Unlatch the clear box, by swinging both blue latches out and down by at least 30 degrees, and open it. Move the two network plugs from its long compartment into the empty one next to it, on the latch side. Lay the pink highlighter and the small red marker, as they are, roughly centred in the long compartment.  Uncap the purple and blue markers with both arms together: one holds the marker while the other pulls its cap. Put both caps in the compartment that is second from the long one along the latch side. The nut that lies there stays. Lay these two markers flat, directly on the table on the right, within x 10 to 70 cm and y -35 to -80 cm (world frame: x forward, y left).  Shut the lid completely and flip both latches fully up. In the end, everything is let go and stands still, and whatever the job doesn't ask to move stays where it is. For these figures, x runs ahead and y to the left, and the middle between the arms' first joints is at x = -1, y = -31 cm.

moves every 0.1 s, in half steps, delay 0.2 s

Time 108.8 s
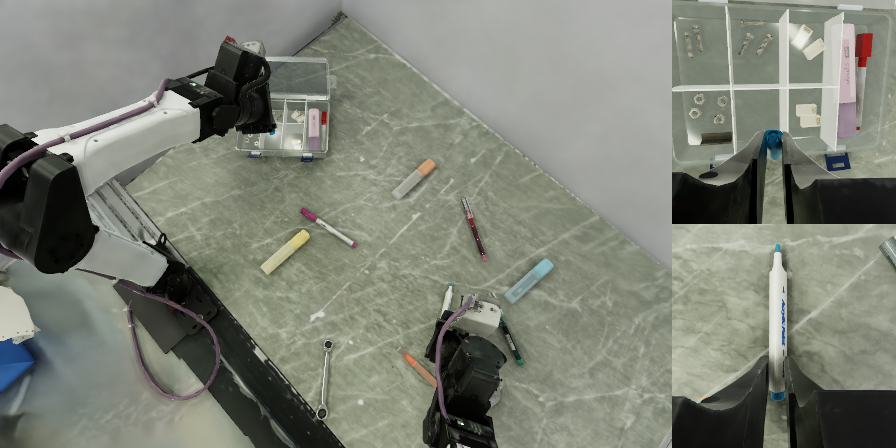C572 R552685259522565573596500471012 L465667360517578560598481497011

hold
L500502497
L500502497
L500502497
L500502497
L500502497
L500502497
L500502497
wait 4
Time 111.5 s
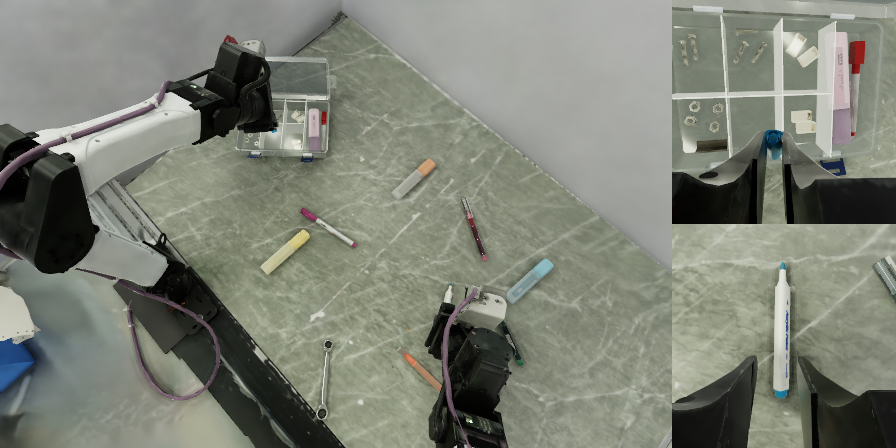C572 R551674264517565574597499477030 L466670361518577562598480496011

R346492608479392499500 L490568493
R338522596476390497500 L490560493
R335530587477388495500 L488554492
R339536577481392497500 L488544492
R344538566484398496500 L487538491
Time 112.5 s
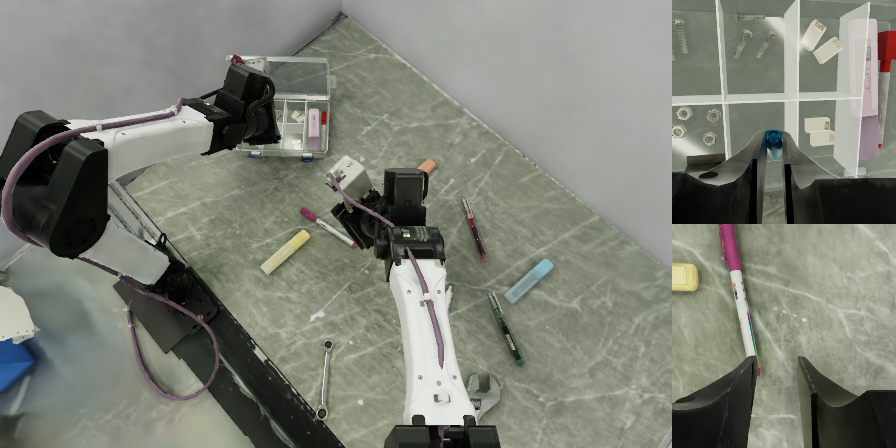C572 R505674308451574546566497575030 L465681360517578560598481497011

R476502478493484505500 L499498504
R477502481495488506500
R477502484496490504500
R478502485496490504500
R480502487496490504500
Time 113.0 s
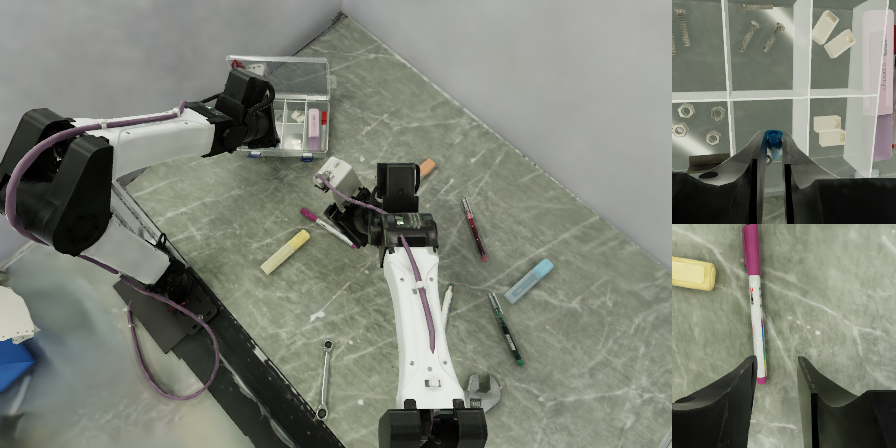C572 R504674307449576541561499579030 L465681360517578560598481497011

R480502490496492504500
R484500494497494503500
R490500499
hold
hold
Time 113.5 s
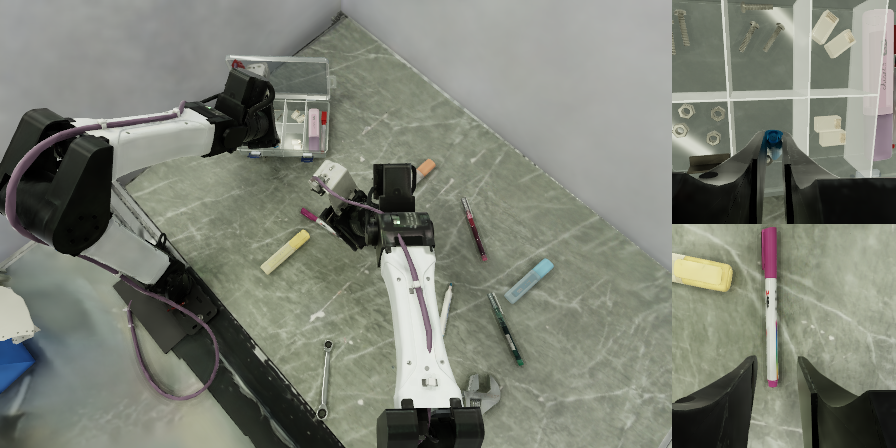C572 R501675305446576537558502582030 L465681360517578560598481497011

hold
hold
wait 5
L500500500500500500514
L501500499500500500509
L500500500500500500508
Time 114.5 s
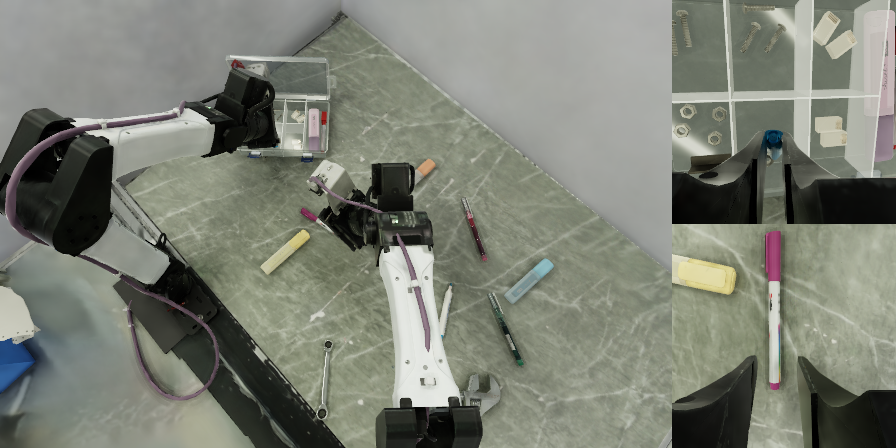C572 R501675305446576536557502582030 L465681361517578560598481497011

hold
hold
hold
hold
R504518496 L501484496
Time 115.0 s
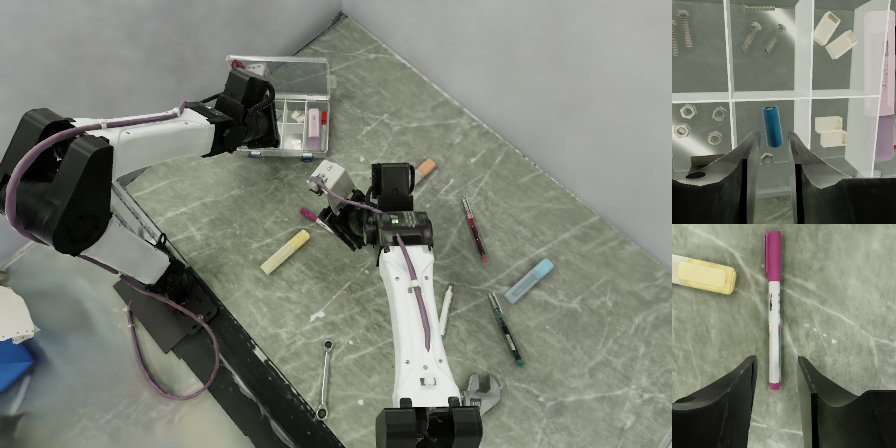C572 R501675305446576537557502582030 L465681361516578560598482497020

R505534488 L501468493
R507552487 L501440487
R507558487 L501406487
R506534500507500501500 L505390459504500496506
R503520508510500501500 L507388433505500494506
R503508508508500500500 L506414416504500496509
R502500504507500501500 L499442418499498499505
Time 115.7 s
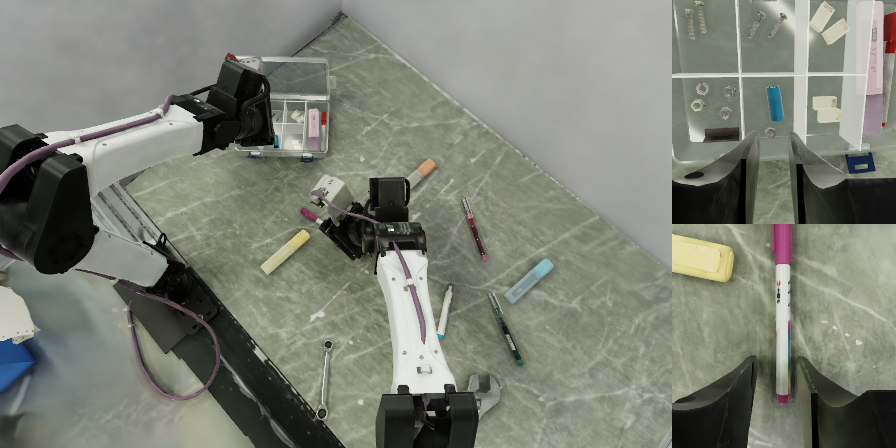C572 R501686302446577534557504582030 L464670355517578560598482496025

R504500501 L492476438496494502500
R506500497 L487502455492492503500
R504498496 L488510472492494503500
R503498494 L491508483494494503500
R501498493 L495502490
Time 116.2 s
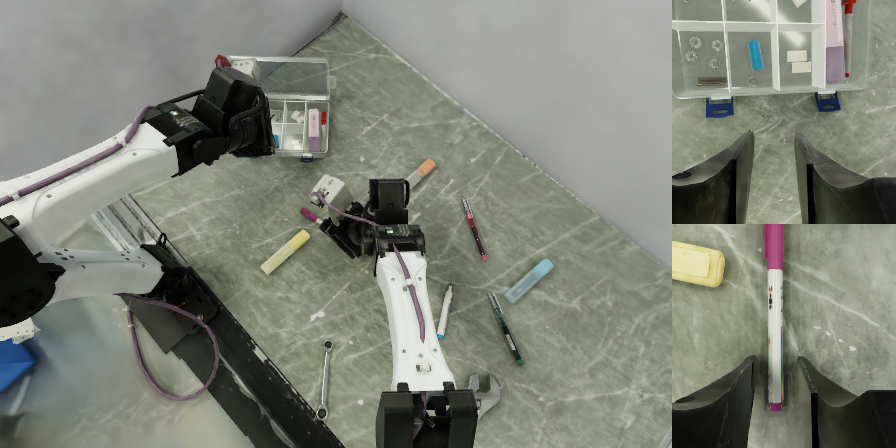C572 R501686304445575536557502582030 L465662345518577561598481495030

R501498493 L497500492
R501498493 L498498493
R504498493 L500498494
R501498493 L498498496
R501498493 L500496497
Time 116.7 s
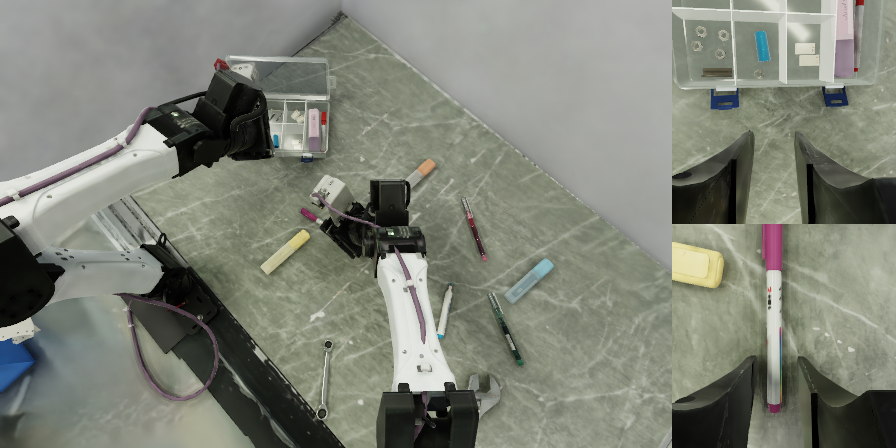C572 R501686304445575537557501582030 L464663344516578560598482497030

R501498493
R501498493
R501498493
R500498494
R501498496
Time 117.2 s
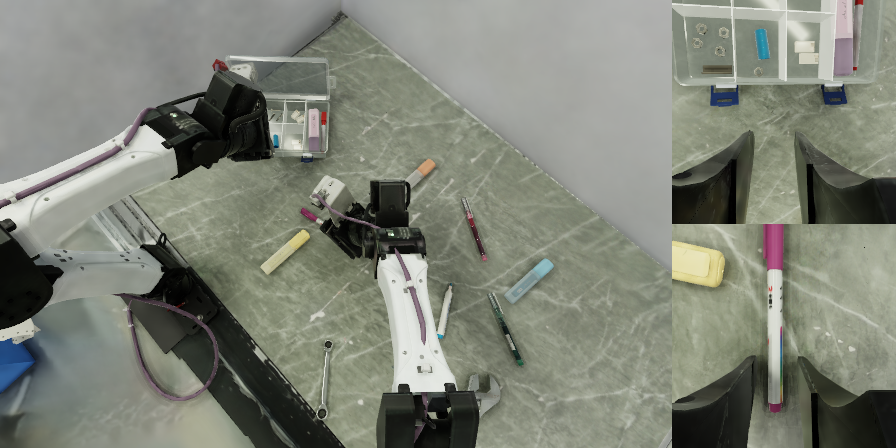C572 R501686303445575537557501582030 L464662343516578561598482498030

hold
hold
hold
hold
hold
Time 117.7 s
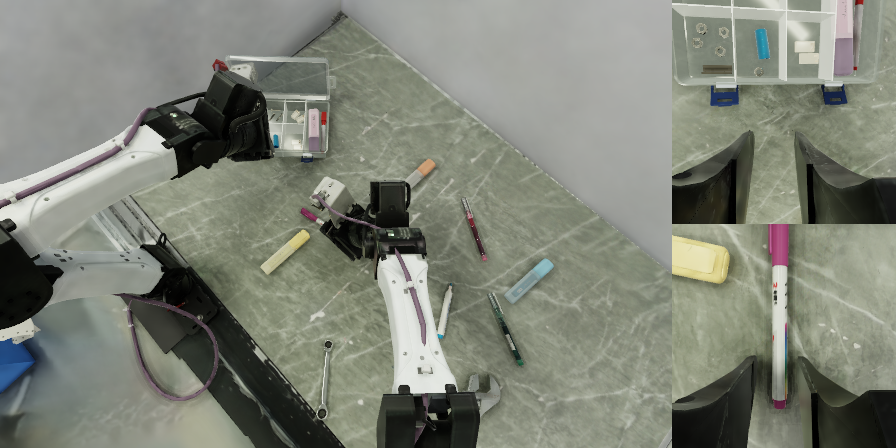C572 R501686303445575536557502582030 L464662343516578561598482498030

R500498503501500499470
R500498503501500499470
R502500504501500499481
R503498506503500500492
R503498506501500499492
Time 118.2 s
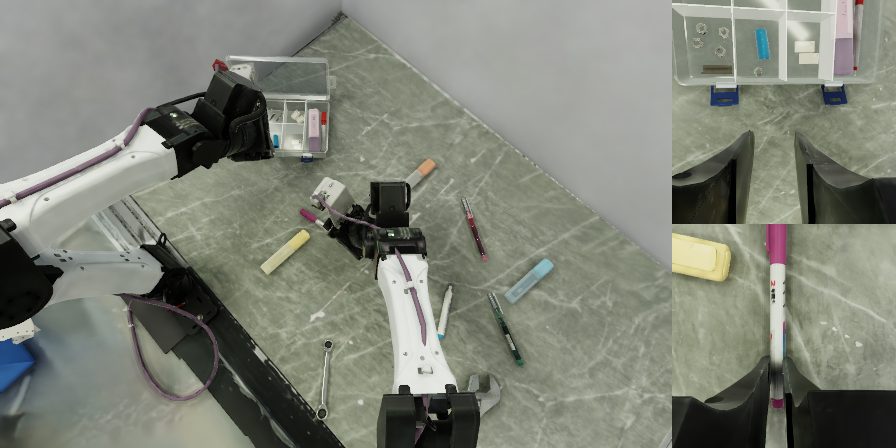C572 R501686302445575536557502582009 L464662343516578560598482498030

R500498506501500499492
R500482506
R500466506
R496434496503514500492
R487406488506528500492
R473404461507560501492 L512498484489500500500
R454410447510586501492 L524496471476498502500
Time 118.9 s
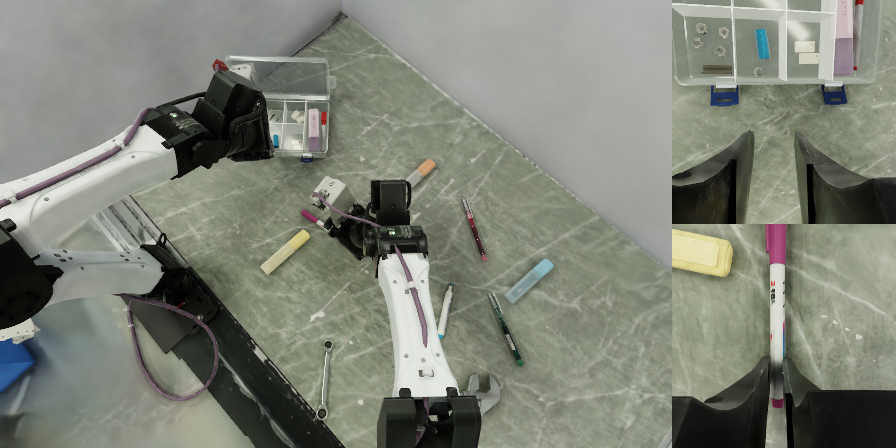C572 R502683300448578536561504579009 L464662343516578560598482498030

R443432444513602501492 L551490438449494505500
R445448460517612502492 L574478416429490506500
R465464484519602503492 L589476386408488508500
R486476495517590505492 L583486356393486513500
R500480511514566505492 L566496346392486517500
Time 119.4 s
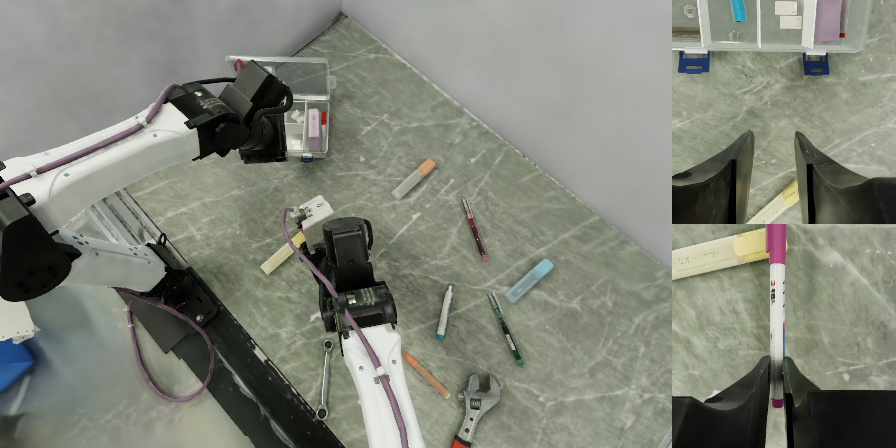C572 R492671282477580556593500537009 L477660333512593534599486503030

R505484515514548505492 L550498345396486518500
R502484518513528504492 L530492373416486515500
R498486517513518504492 L520484404437488510500
R492484517513510504492 L509478440459490506500
R489484517513506504492 L506476462475492501500
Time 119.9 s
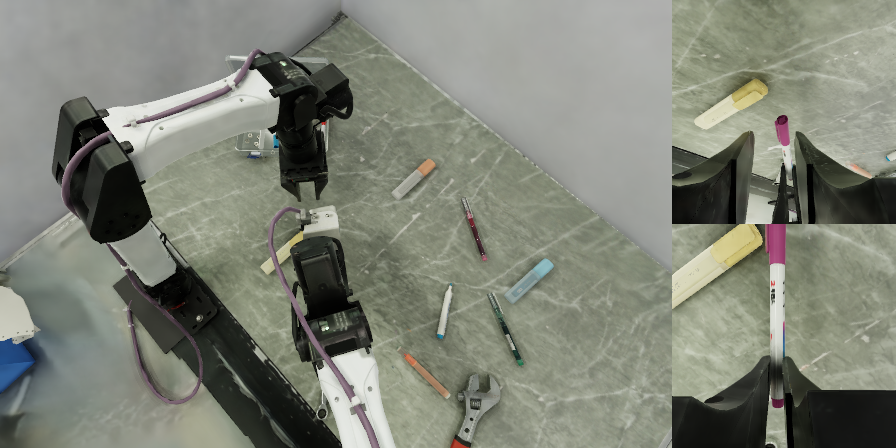C572 R493670282491579560599499515009 L487663315503599489599498510030

R488484516513504504492 L505478477483494501500
R488484516513502504492 L505482483487496499500
R489486515511502502492 L505484486489496500500
R493488513509500502492 L505486488490496499500
R498494509 L505488491492496500500
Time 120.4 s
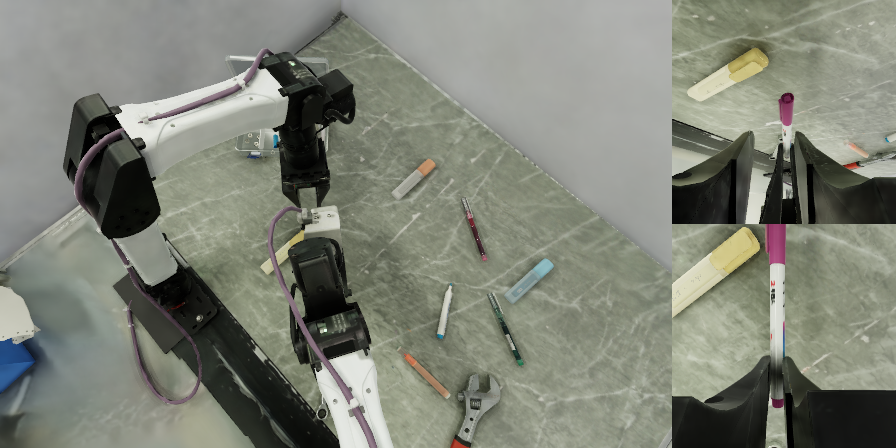C572 R492669283492577563599500513009 L487662311503598481599500512030

L501494493494498500500
L498498496
hold
hold
hold
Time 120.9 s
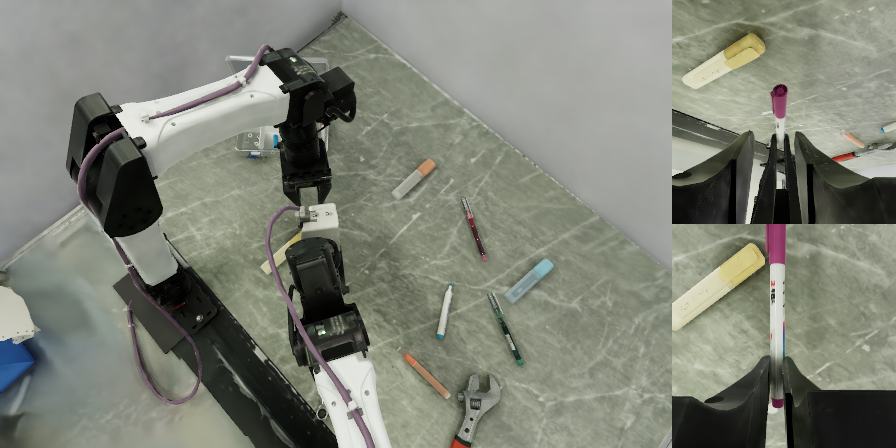C572 R492668284491575565599500513009 L488660310503597478599500514030

hold
L504516493501502501500
L508532483501506501500
L512550475501508501500
L510568471501508501500
L505568480
L505560491
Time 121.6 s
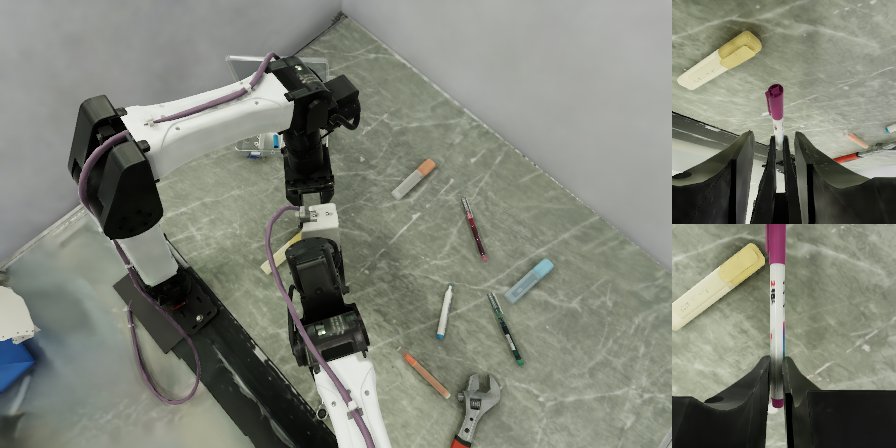C572 R492668284491575565599500513009 L489664306502597477599501510030

L506542500
L504528501
L500520500
L497518497
L496516496
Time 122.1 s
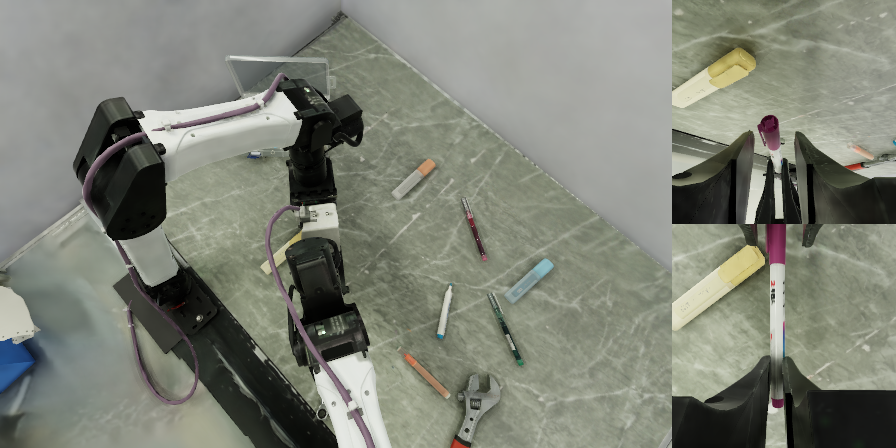C572 R492668284491575565599500513009 L490669306503598478599499510030

L494516495
L493514496
L496510499
L499504501
hold
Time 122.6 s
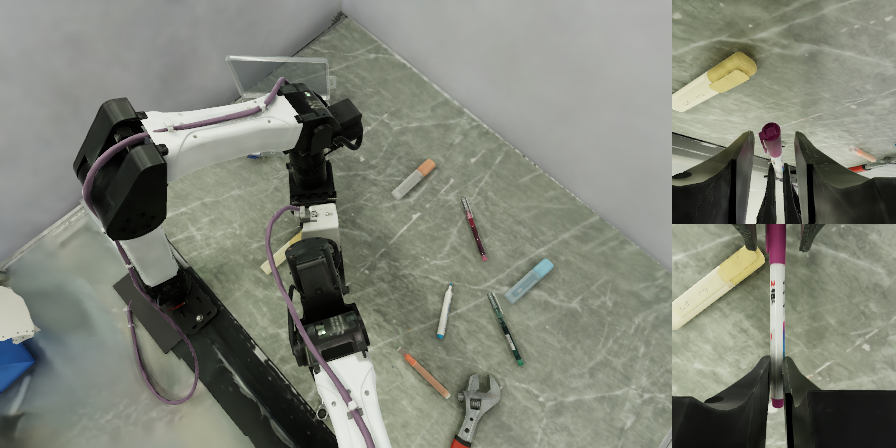C572 R492668284491575565599500513009 L490671305502597478600500510030

hold
hold
hold
L500500500500500500469
L500500500500500500469
L500500500500500500481
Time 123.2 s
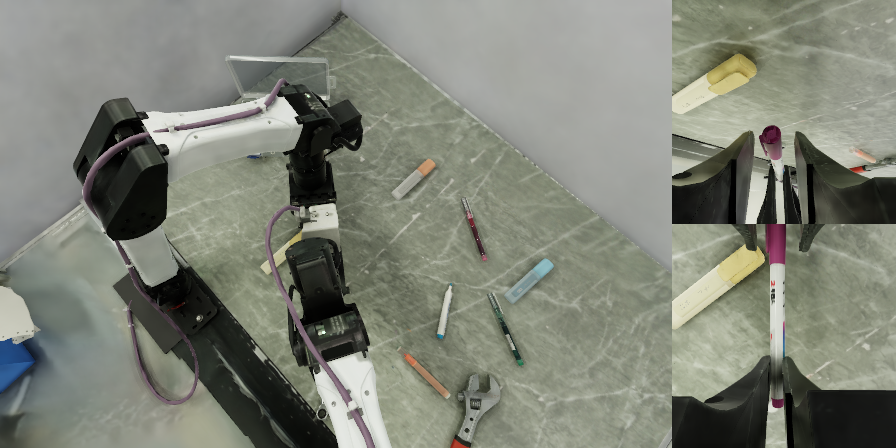C572 R492668284491576565599500513009 L490672305502597478600500510019

L500500500500500500488
L500498500500500500488
L500500500500500500488
R501500490 L498500511
R503500479 L497500524
R503500467 L496498534
R504500460 L495498547
R508500444 L493496575507502498490
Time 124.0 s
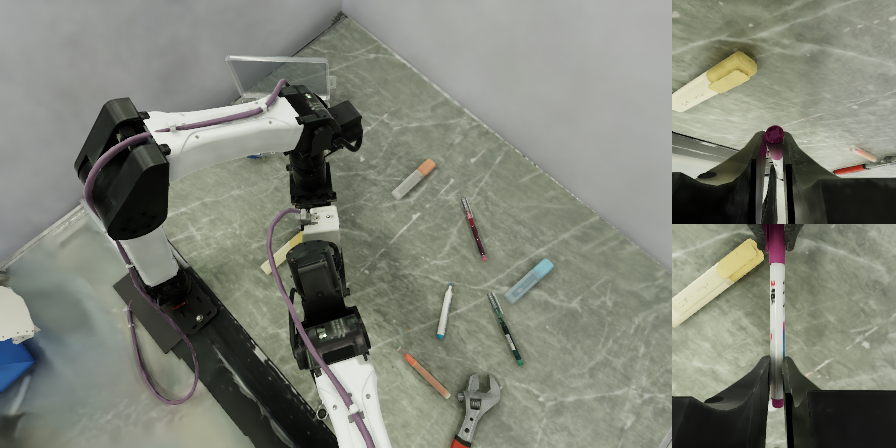C572 R492668282491575566599501513009 L489672303501597474599501510012

R510504430494502497492 L490496599513500498490
R510512425488502495492 L489500607518502498490
R510528422480502492492 L489506609525502496490
R504524457487502493492 L493496567517504496490
R502518483493504496492 L501490531508506497490
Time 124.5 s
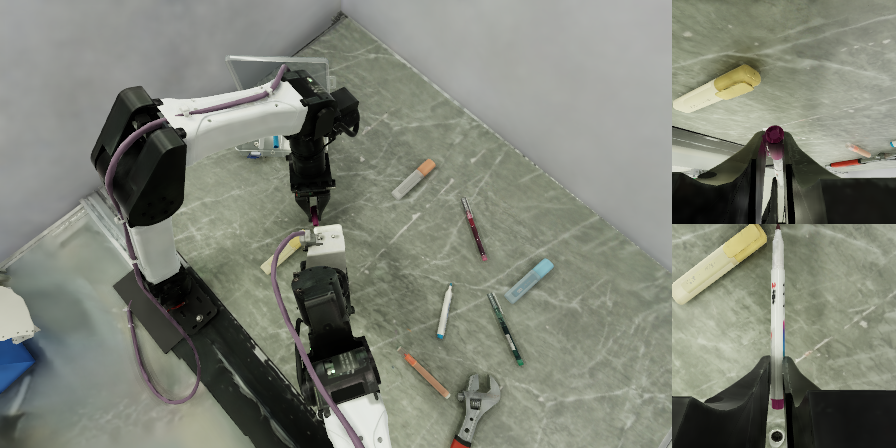C572 R493666273489573567599501514009 L488673314501597475599502513012

R501512493496504496492 L505490518506506497490
R500508497 L505490515504504496490
R499506499 L505490513504504496490
R499506499 L505490513504502496490
R499506499 L506490511
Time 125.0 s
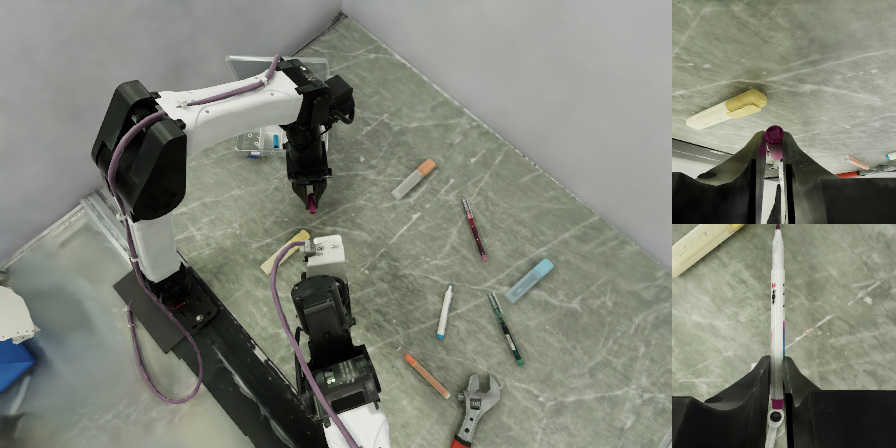C572 R494668271490575565599500514009 L487673316501597476599502511012

R500504500 L503492508
R500504500 L502494504
R500504500
R499504501
R499504501
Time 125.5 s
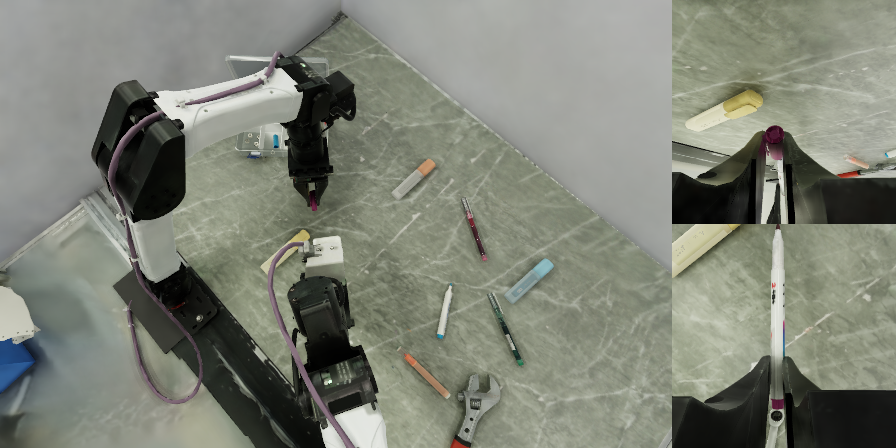C572 R494668271492576565599499513009 L488672317502598478600500509012

R499504501
R499504501
R499504501
R499504501
hold
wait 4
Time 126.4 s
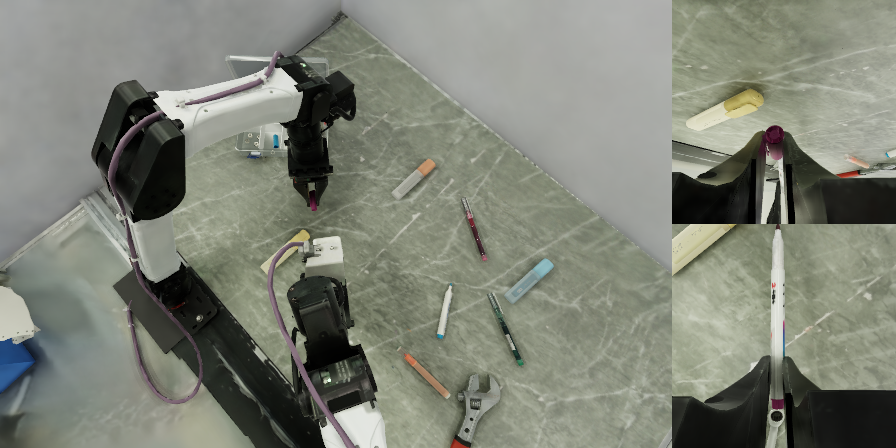C572 R494668271492576565599499513009 L488672317502598478600500509012

hold
R516496501503502500492 L491496513510504504490
R532496497 L481492526519506506490
R571494494504508501492 L461484557540514513490
R606492489507512501492 L442476580560520517490
R645480484513516501492 L421468609584526521490
R659466484520516502492 L405468630601528523490
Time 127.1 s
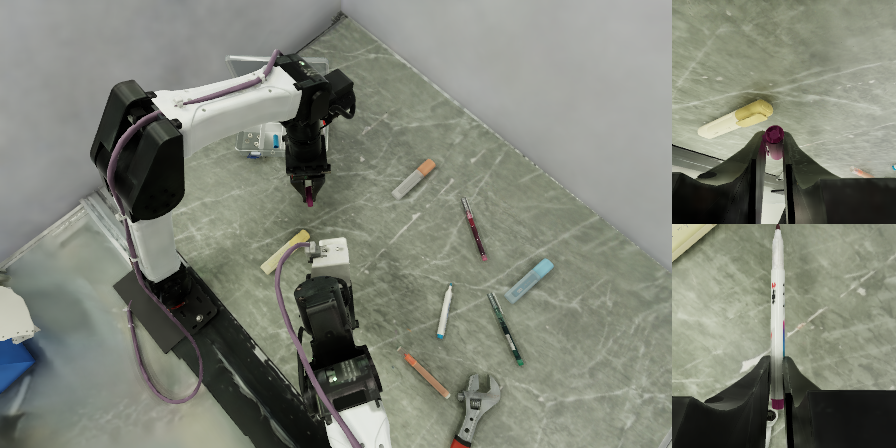C572 R501671269496578563600499508009 L484671322496599489600505506012

R663466482523514502492 L391486639606526524490
R665474478521514501492 L389500650606522524490
R659486469520512499492 L421508656587518518490
R654494463518510498492 L454508659570514513490
R648498457518508498492 L489502636548510507490
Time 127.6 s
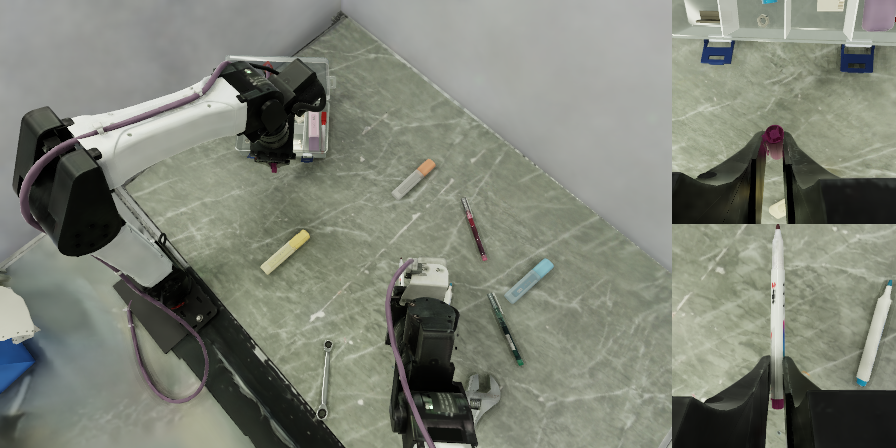C572 R536669264508573568599500488009 L464668342487589543599516498012

R645500457520506496492 L503506603533508506490
R605524472520500496492 L505516559519506506490
R566548485518494495492 L507512537512506505490
R521564501514488497492 L507504525511504502490
R502570510511488497492 L505504521510502501490
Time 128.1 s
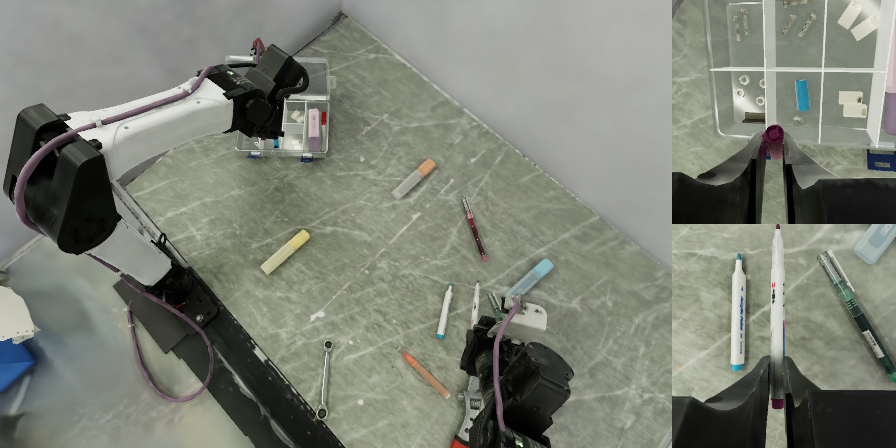C572 R564674253518569570597500475009 L462668358487581558598519496012

R502544513511490497492 L504504520510500501490
R506522517514492494492 L502504518508498500490
R505506513511494497492 L502506515507498501490
R502504504508494497492 L500508508
R499502499506496500492 L500510503
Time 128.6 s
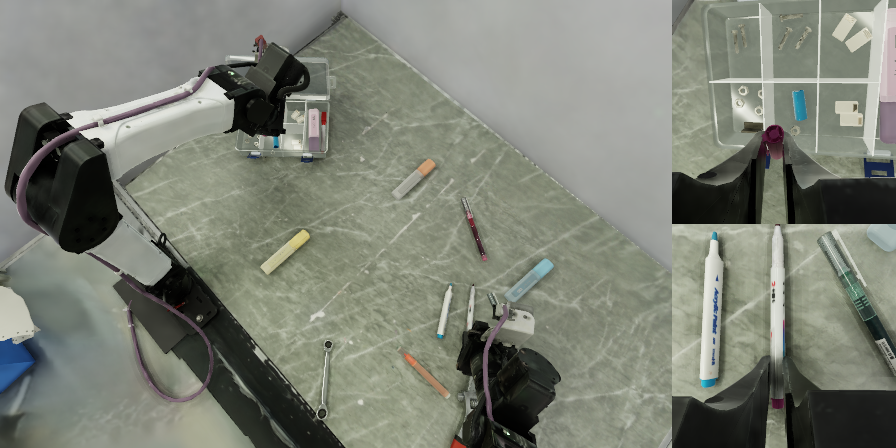C572 R565685255516567572598500478009 L463667360487578561598519496012

R497502497504496498492 L499506499
L497506494
L498506493
L497506492
L498504496
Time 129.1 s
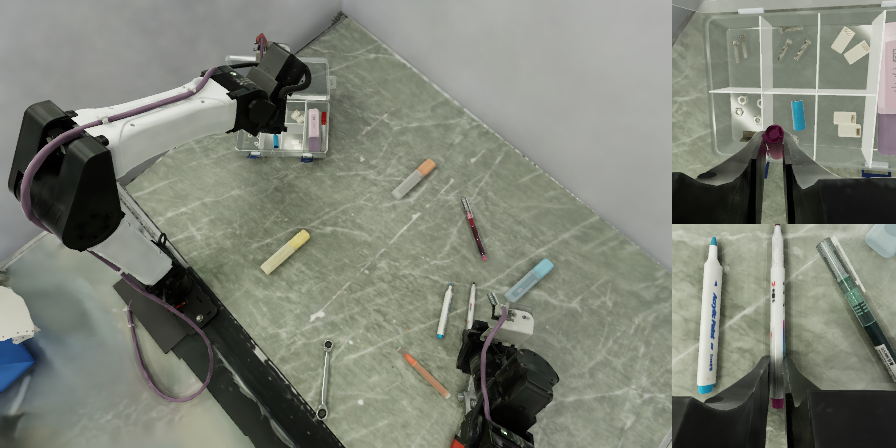C572 R565685255516566573598500479009 L463668361487577562598519497012

L498502496
hold
hold
hold
hold
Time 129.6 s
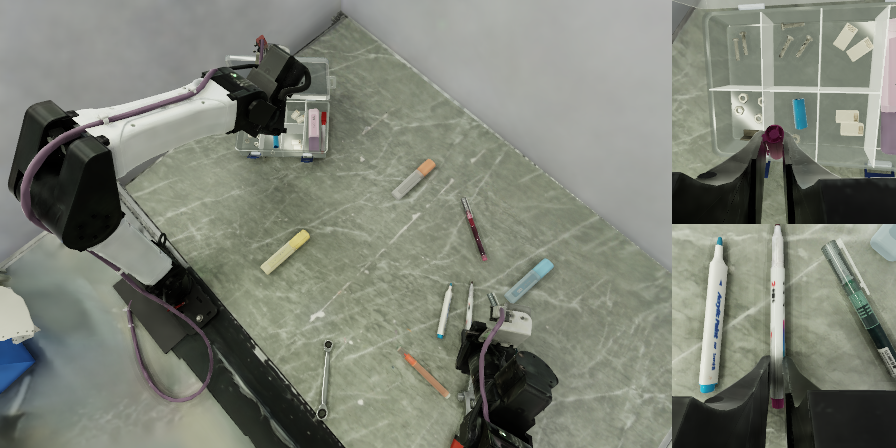C572 R564685255515565574598500481009 L463668361486577562598519497012

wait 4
R500500497499500501522
R500500497499500501522
R500500497499500501520
hold
hold
hold
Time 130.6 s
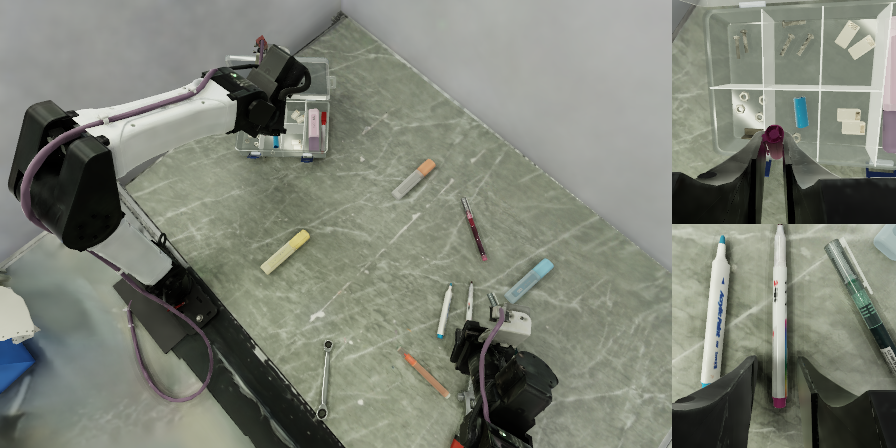C572 R564685255514565574598500481030 L462668360486578561598520497012

hold
R503482500 L501516499
R501464501 L501534496
R500428494500500500511 L503546497
R503392494503500497511 L507548504
R503362479507500495537 L512544511504502496490
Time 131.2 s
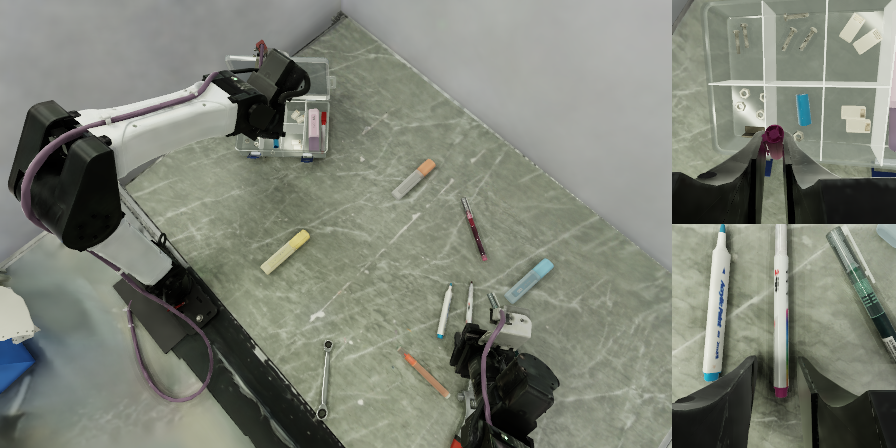C572 R562684252513568572598502481033 L461672359485579560598521497012

R497356459507500495530 L515542514505502494490
R489386449501498499536 L513532512505502494490
R485416454497496503517 L513526512505500494490
R488454472494496503514 L510522507
R489476485496496504500 L512508511504500496490
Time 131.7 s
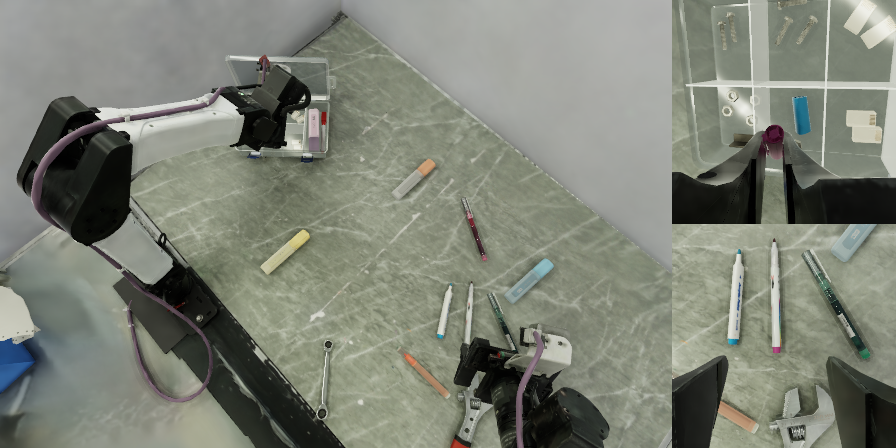C572 R563659245517563575598499478085 L461679359485579560598521496012

R494486497 L512502511504500496490
R499482507 L510500509
R502476515506496497500 L510502507
R505474518507496495500 L509502508
R506472520507496495500 L510502507
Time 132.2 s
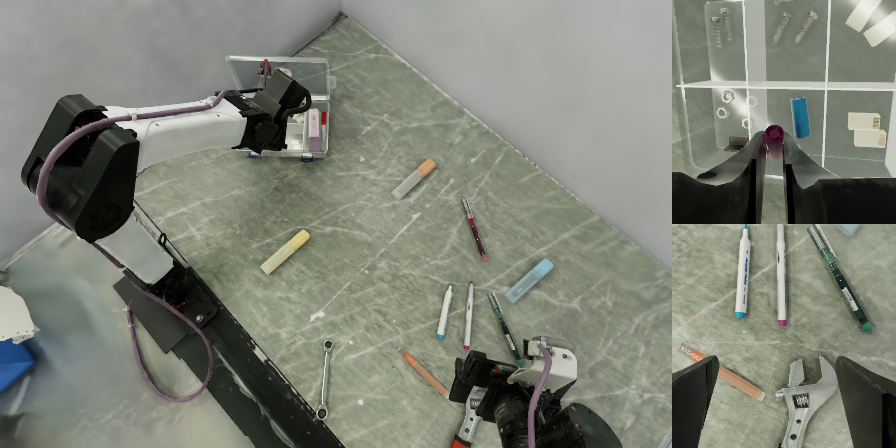C572 R561659241514568572598502479088 L461680359485578560598521497012

R508470521510496495500 L506500505
R506474520510498495500 L506498503
R503486514506498497500 L503498503
R503494508 L504498501
R505494507
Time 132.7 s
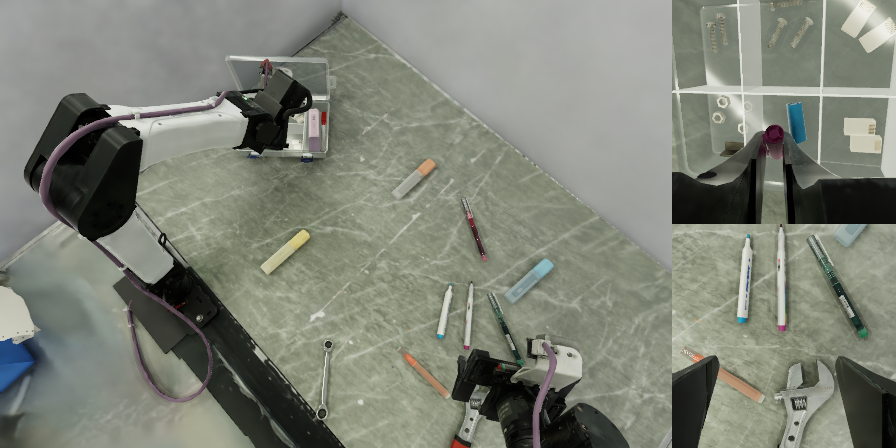C572 R562656242514567573598501480088 L462681360486578561598520497012

R503496506
R502498504
hold
hold
hold
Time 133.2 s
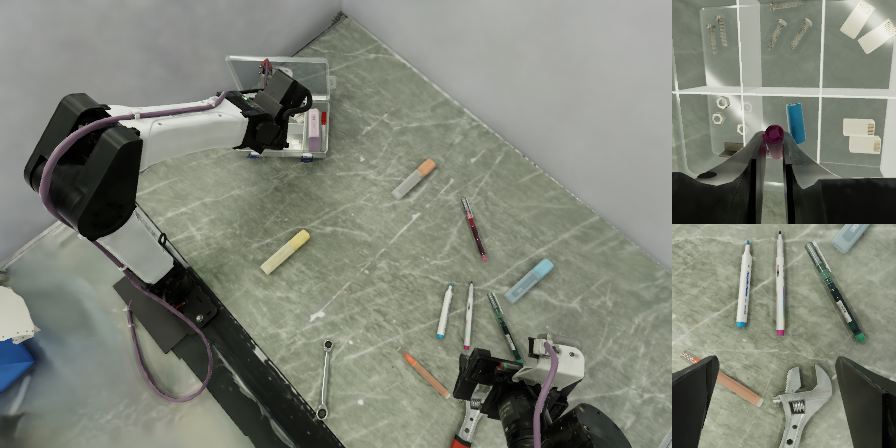C572 R562655243515565574598500480088 L462681360486578561598520497012

hold
L500498500501500499514
L500498500501500499508
L500498500501500499507
hold
hold
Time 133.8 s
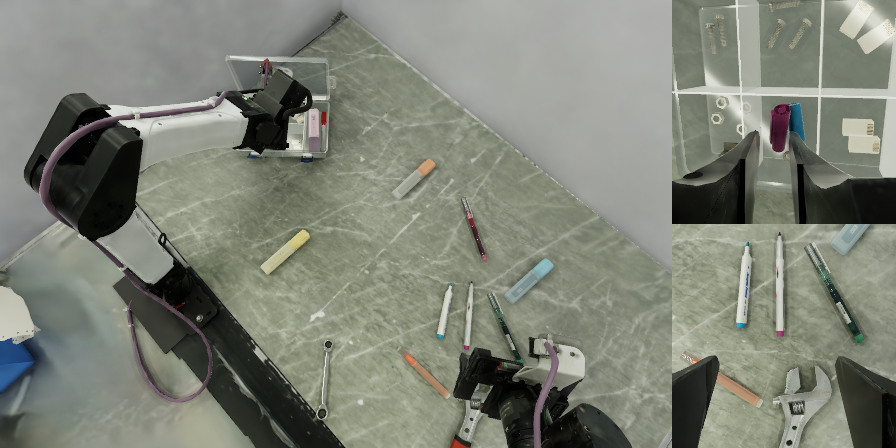C572 R562655243515565574598500480088 L462681360486578561598520497020

hold
hold
L498482496
L498464493
L499428486497504503500
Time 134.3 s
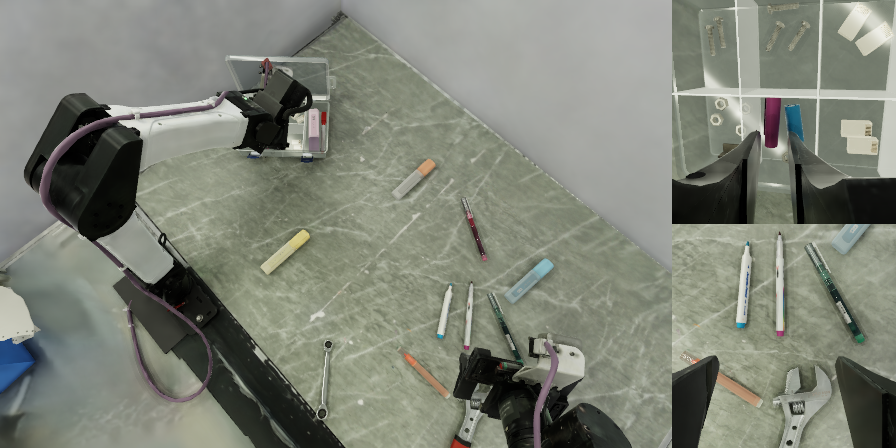C572 R562656243515565574598500480088 L462681360487578561598519497020

L503394481497508506500
L528374493491538524512
L547374500485568543512
L554392501479592565517
L549418497473602579509
